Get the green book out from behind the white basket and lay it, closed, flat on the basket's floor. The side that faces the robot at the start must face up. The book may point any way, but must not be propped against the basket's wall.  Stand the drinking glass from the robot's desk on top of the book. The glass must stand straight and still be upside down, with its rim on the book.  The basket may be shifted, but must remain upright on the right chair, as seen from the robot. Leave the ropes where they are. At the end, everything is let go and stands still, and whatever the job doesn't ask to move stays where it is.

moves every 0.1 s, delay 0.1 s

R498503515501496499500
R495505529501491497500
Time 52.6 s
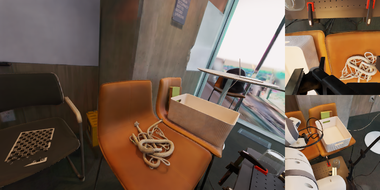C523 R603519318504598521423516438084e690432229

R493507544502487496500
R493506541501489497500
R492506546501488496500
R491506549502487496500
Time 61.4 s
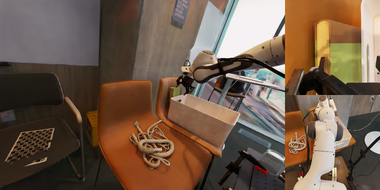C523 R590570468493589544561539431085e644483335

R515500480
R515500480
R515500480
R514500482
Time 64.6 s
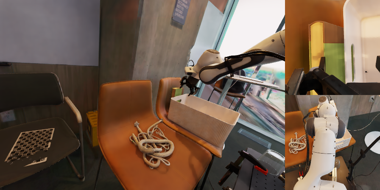C523 R595568461496590544562537430085e646472332

R487472514500498502500
R487473516501498502500
R486477521501497503491
R486483523501497503491
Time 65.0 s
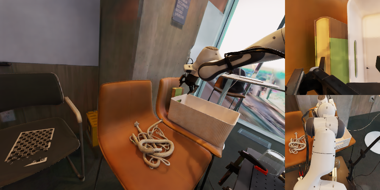C523 R592564462496590543562536430082e645473332

R486487524501497503493
R488488523502497503500
R489489522502497503494
R491490520502498503494
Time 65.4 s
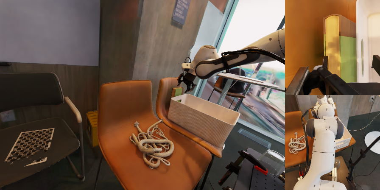C523 R589564464495590543562537431075e644477334

R492491519501498503500
R492492518501498503500
R493492518501498503500
R494490516502498503500
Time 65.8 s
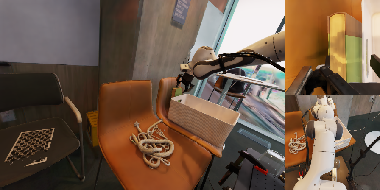C523 R588566466494590543562537431069e643482335

R496488515502498503500
R498486513502498503500
R499484512501498502500
R499483511501498502500
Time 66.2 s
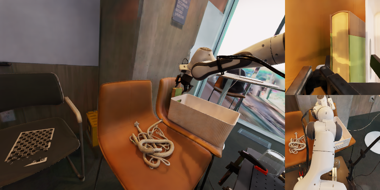C523 R587567467494590543562537431069e642485335

R499484510501498503500
R499486509501499502500
R500492506
R501497503
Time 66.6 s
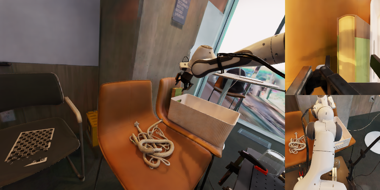C523 R586564469492590544563538432069e642485335

hold
R501502500
hold
hold
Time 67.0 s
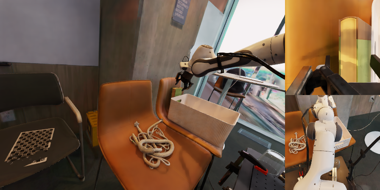C523 R586564470492590544563539432069e642486336

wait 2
R501505499
R502510498499499499500
R504516497
R504519497499498499500
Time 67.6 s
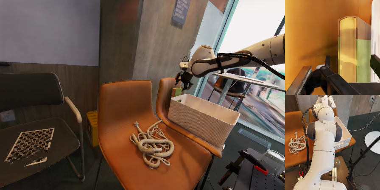C523 R586565470492590543563538432069e642487336

R505521497499498498500
R504520498
R507514494497498498500
R510508491495499498500
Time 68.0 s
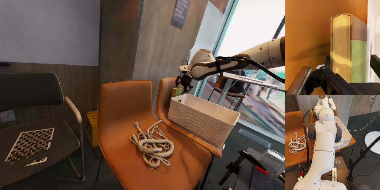C523 R588570469493591541564536432069e642489336

R513503487492499497500
R514500485491499497500
R511498486493499497500
R512499486493499497495
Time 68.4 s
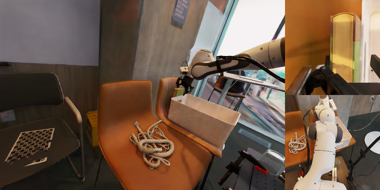C523 R590572467494593536566531431070e643489337

R512499485493500497495
R514499484492500496500
R514501484493500496500
R514501484493500496486
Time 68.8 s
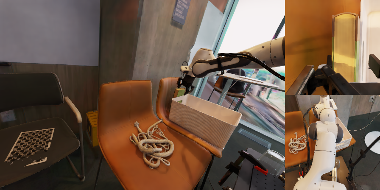C523 R591571465494595532567527431065e644488337

R514502484493500495486
R515502483492500494489
R514505484493500495500
R512506487495501496500
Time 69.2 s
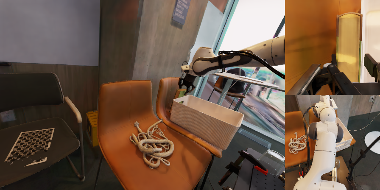C523 R593570463497596528568523430051e644488337

R510506489496501496500
R510506490496501497500
R510505490496501497500
R509505490497501497500
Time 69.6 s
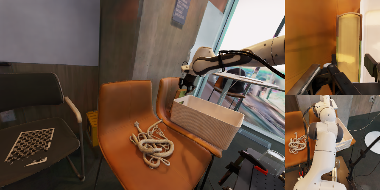C523 R593570463497596527568522430051e644488336

R509505491497501497500
R508505492498500497500
R507505493498500497500
R505504495
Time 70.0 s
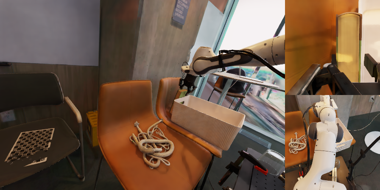C523 R594571461498597525568520429051e644488336

R504502497
R503502498
R502501498
R502500499
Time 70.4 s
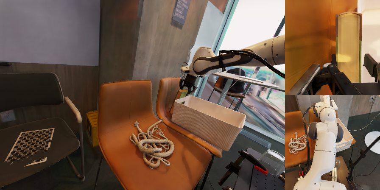C523 R595572460499597524568518429051e644487336

hold
hold
hold
hold
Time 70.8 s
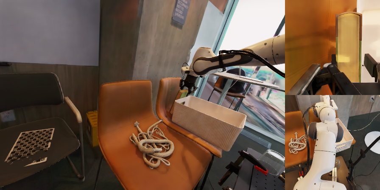C523 R596572460500597524568517429051e644487336

hold
R499499502
R499499502
R499499502
R499499502501500501460
R499499502501500501460
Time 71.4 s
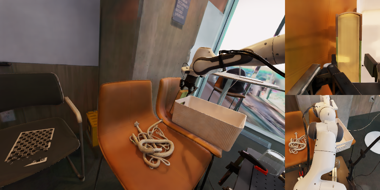C523 R596572460500597524568517429050e644486336

R499500501501500501460
R501501499500501500462
R501501499500501500463
R501501500500501500463
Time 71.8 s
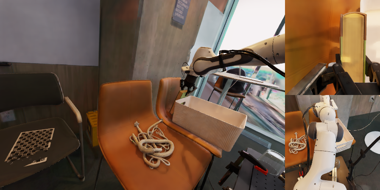C523 R595571460500597525568518429038e644486336

R500501500500501500463
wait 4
R502489498
R503476497
R506455494
R507433493501501499490
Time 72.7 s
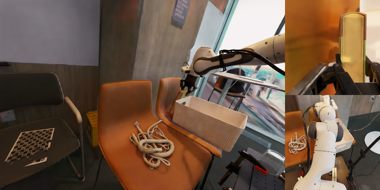C523 R596571460500597525568518429037e644484336

R508412491502501499490
R504421493
R503414491503500499490
R503412490503499499490
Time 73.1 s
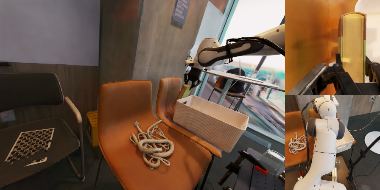C523 R599556458502597525567517428037e646475333

R501430492
R502424492503499499490
R504421489502499499490
R507414486502499498490
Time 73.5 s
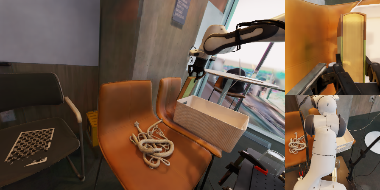C523 R601540456504596526567517428037e647465329

R504428488
R510443480500498497490
R517459472497498496490
R520469469496497495490
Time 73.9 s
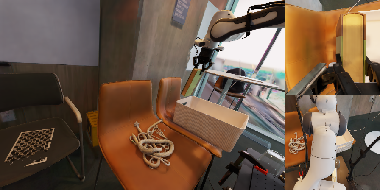C523 R605526451508597525566513426037e649458325

R523475467495497494490
R524478465494496494490
R523479465494495494490
R516478474496494495490
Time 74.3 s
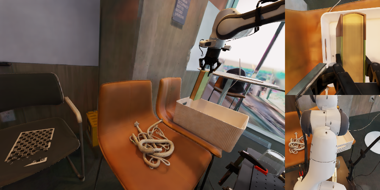C523 R614526441515598515565502424037e651451320

R512479479497494496490
R509480483497494497490
R506481486497494497490
R504481490498494498490
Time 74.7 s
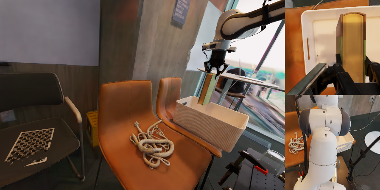C523 R621528432520598508565493425037e653447317

R502479494499494499490
R499478498500494499490
R498477499500494500490
R497476501501494500490
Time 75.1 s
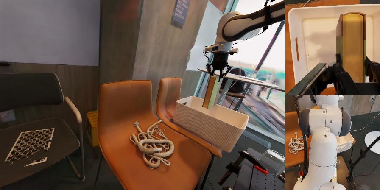C523 R625530427523597502565486425037e654445316

R496476501501494500490
R496476501501494500490
R495475503501494500490
R493474505502494501490
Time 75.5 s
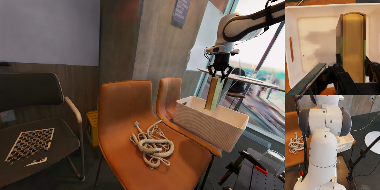C523 R626531425524597500565484425037e654445315

R492473508502494501490
R491473509503494501490
R491473510503494501490
R490473510503493501490
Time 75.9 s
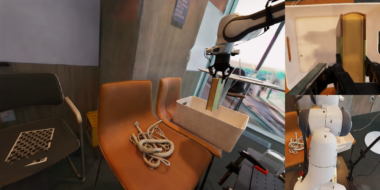C523 R627531424525597500565483426037e654444315

R490475510503494501490
R491481508502496501490
R494491505
R497500503
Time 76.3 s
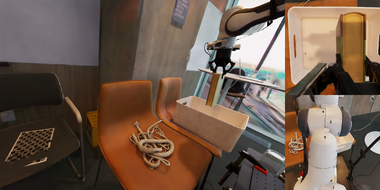C523 R625524426523597503569486429037e654443313

R499505502
R500506502
R500506503
R499505503
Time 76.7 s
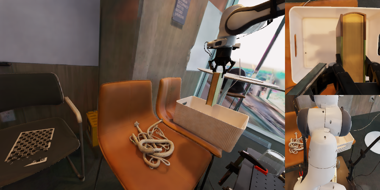C523 R625524426524597503569486429037e654443314

R499503503
R499501503
R499499502
R499498501
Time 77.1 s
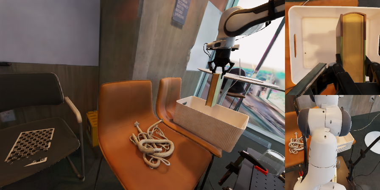C523 R625525427524597503569485429037e654444314

hold
hold
hold
hold
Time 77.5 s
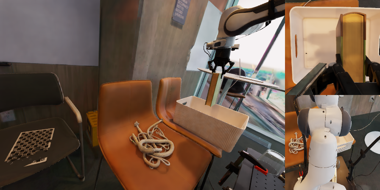C523 R625525427524597503569486429037e654444315

hold
R507513493498501498490
R514525487496501496490
R520536482494500493490
R520534483494501494490
R522535481494501493490
R523535480494501493490
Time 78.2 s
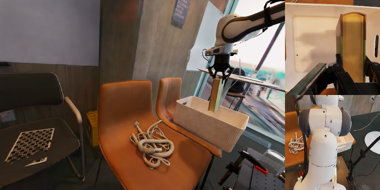C523 R629534423529596497569477431037e654446316

R525537477494501492490
R520530480495501494490
R521532479495501494490
R521533479495502493490
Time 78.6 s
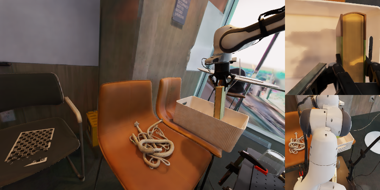C523 R634543419534594492568469433037e654447317

R524537477494502492490
R520531481496502493490
R520534481495501493490
R519535481495501492490
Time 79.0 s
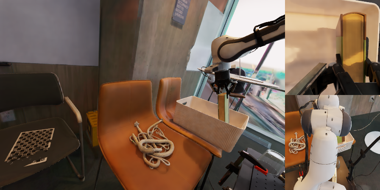C523 R640554414540590485565460435037e654450320

R517533482495501493490
R513534485495501492490
R509534488494501492490
R504532494493501491490
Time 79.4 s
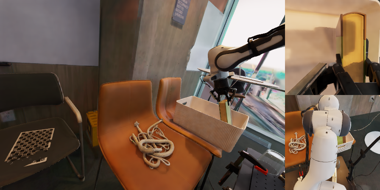C523 R643563411545587481563454438037e653453322

R500530499492501490490
R494526507492501489514
R490524513491501489509
R489525515493502492526
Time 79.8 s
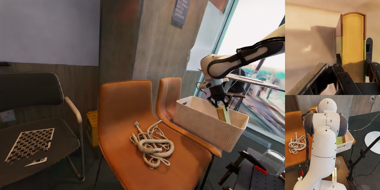C523 R642572410553581474559443443043e648464328

R490531516495501495519
R493539514498501498530
R495544512499500500521
R494545510500500501520
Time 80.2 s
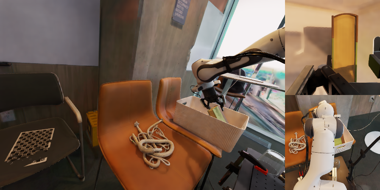C523 R638578414555579473556440443069e643475333

R492546510502500502511
R488546511503500503500
R485544511504501503500
R489534507503502502500
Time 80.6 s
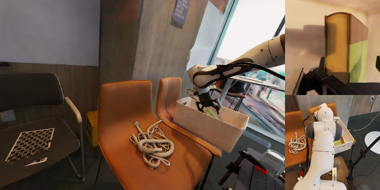C523 R635588417554581475559443442085e642484335

R489532507503502503500
R489528508503502503500
R491524506503502503500
R491523506503502504500
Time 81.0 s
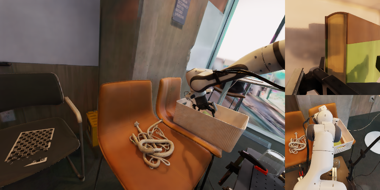C523 R632595420552582477560446441085e641490336

R491521505504503504500
R491520504503503504500
R493517502502503503500
R493516501503503504500
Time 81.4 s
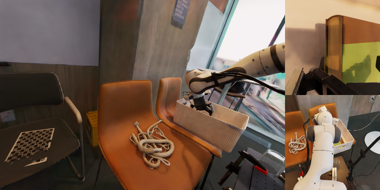C523 R630599423550584480562449440085e640493336

R492515501503503505500
R492515501504503505500
R492516501504503506500
R494515498502503505500
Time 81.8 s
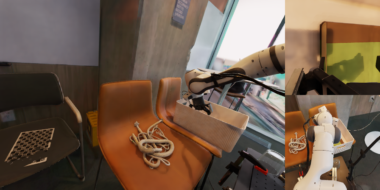C523 R628600425548586483563453438085e640494336

R496514494501503504500
R498514491500504504500
R499514491499504503500
R499514490499503503500
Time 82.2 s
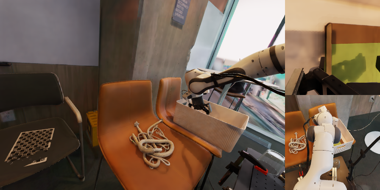C523 R627600427547587485563455437085e640494336

R499514490499503503500
R499513491499503503500
R500509493499502502500
R500503496
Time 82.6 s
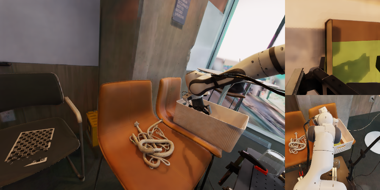C523 R627603425545588484563456436085e641494337

hold
R499497500
R499497500
R500496500
